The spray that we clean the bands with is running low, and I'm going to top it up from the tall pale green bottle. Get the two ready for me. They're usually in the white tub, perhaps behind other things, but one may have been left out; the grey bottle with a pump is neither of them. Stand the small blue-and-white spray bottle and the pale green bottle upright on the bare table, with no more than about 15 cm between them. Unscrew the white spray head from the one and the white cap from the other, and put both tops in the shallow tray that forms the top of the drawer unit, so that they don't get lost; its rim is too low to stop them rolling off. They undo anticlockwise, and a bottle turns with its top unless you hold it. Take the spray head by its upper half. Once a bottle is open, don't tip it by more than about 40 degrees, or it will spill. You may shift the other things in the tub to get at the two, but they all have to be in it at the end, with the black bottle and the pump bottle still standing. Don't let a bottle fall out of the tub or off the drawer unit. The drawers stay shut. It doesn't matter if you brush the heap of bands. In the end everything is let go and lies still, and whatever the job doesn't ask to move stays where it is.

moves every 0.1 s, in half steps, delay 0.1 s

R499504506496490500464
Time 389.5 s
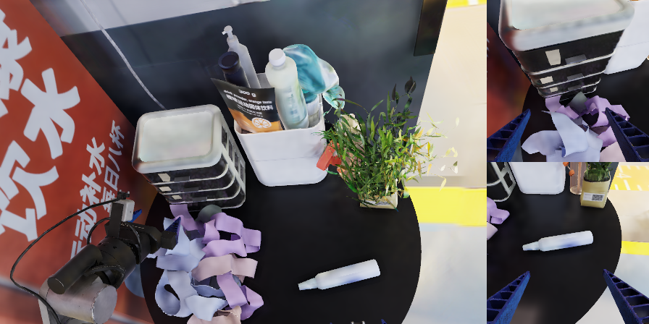C559 R500738273497558581600500504104e507673155 L396709333520560577596502474103e372703229

R495508512494480499465
R498508518492470497479
R496510518490466497500
R500508524490466495500
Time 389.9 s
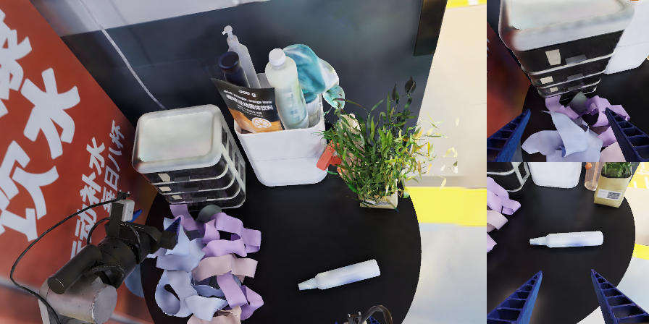C559 R498740276481563575597501524069e523672163 L396709333520560577596502474103e372703229

R498510522488466495500
R500510524489466493500
R498512522489466491500
R496512520487466491500
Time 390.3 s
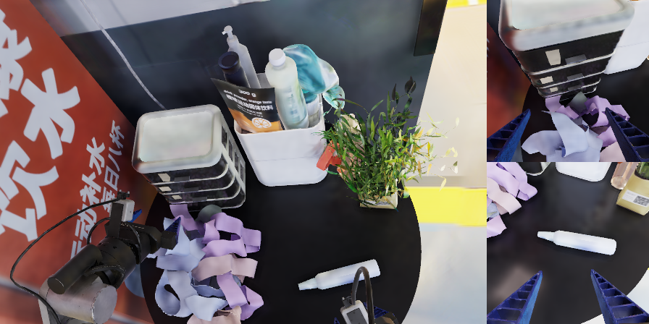C559 R497742280466571562588501547069e543668180 L396709333520560577596502474103e372703229

R496510520487466491500
R498510520487468489500
R498512520487468487500
R496510522489468487500
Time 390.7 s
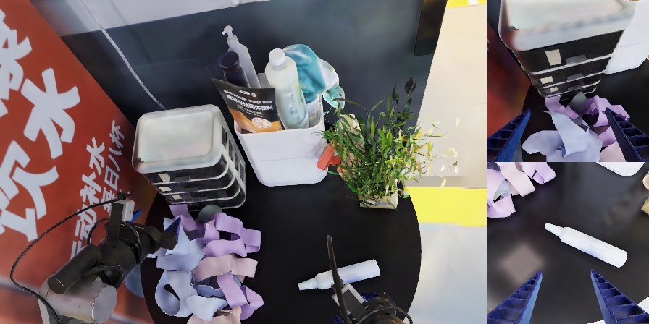C559 R496744283458579545574501567069e553664199 L396709333520560577596502474103e372703229

R498510522489468487500
R498510520489468485500
R500510522491470485500
R496508522491470485500
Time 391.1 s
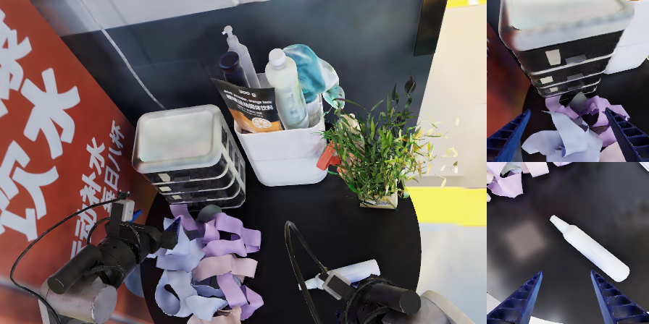C559 R495746287458586528556500583069e554665215 L396709333520560577596502474103e372703229

R496510520491470483500
R494508523493470483500
R496510520493470483500
R496510520493470483500
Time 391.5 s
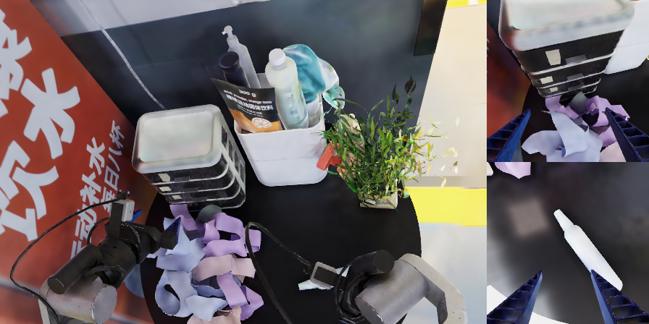C559 R494748291465593514536500593069e550667228 L396709333520560577596502474103e372703229

R496510520495470482500
R496510520496470480500
R496510520496470480500
R496510520496470480500
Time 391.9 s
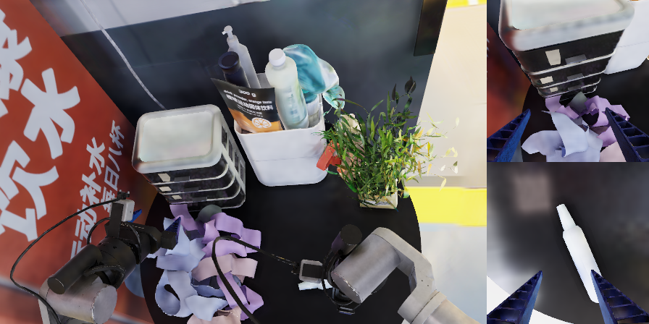C559 R493751295477597503514500599069e544669240 L396709333520560577596502474103e372703229

R498510520498472480500
R497506512499484488500
R499506510499486490500
R501508510501482486500
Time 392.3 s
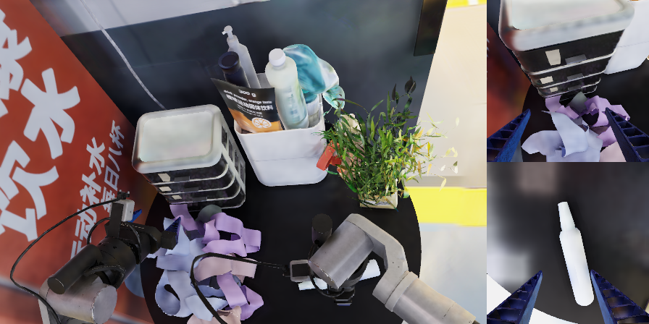C559 R493752298487599500498500600069e538670248 L396709333520560577596502474103e372703229

R497508510501482488500
R499506506499488492500
R501504508501490492500
R499504510501486490500
